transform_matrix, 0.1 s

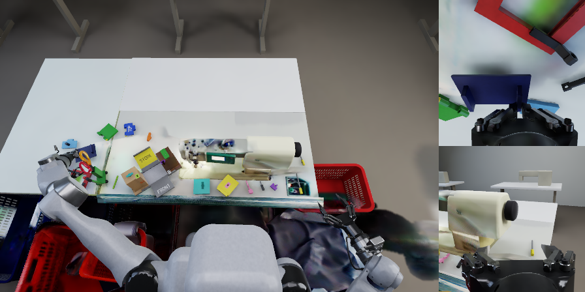R 294 -447 188, 89 36 -29, 37 -93 -1, 88. L 568 784 38, 64 26 -73, -37 93 0, 7. Camera 59 -20 1171, 43 3 -90, 2 -100 -2
right matrix: 0.270 0.374 0.887 0.294 0.095 -0.927 0.362 -0.447 0.958 -0.014 -0.286 0.188; gripper: 0.088
left matrix: -0.673 -0.372 0.640 0.568 -0.271 0.928 0.255 0.784 -0.689 -0.002 -0.725 0.038; gripper: 0.007

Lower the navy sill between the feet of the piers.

left matrix: -0.663 -0.403 0.631 0.571 -0.293 0.915 0.277 0.786 -0.689 -0.002 -0.725 0.105; gripper: 0.000
